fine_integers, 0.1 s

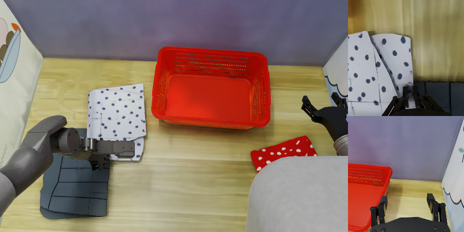R 462 -231 218, 95 14 -27, 14 -99 -2, 72. L 364 345 41, 19 -25 -95, -98 -1 -19, 9. Camera 28 147 980, 45 0 -89, 0 -100 0
46202,-23091,21797,-24172,-1550,-18360,7240,36431,34462,4101,21544,-21817,4838,925

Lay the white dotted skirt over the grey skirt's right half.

46203,-23092,21798,-24172,-1550,-18360,7240,35922,34622,4714,21444,-21631,4354,0
